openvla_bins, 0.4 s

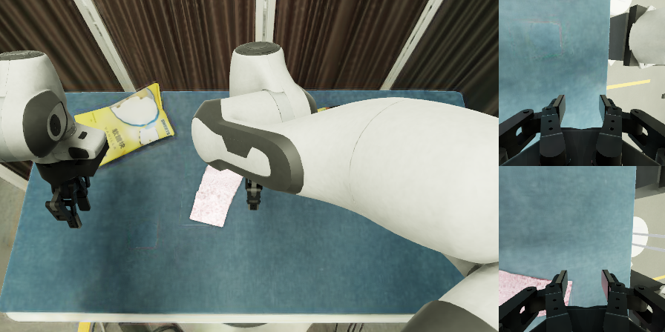R 9 60 784, -1 72 69, -3 69 -72, 42. L -347 95 758, 0 80 60, -1 60 -80, 42. Camera 901, -1 -39 -92

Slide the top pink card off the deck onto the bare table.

100 130 151 116 127 127 126 128 128 128 128 128 128 127
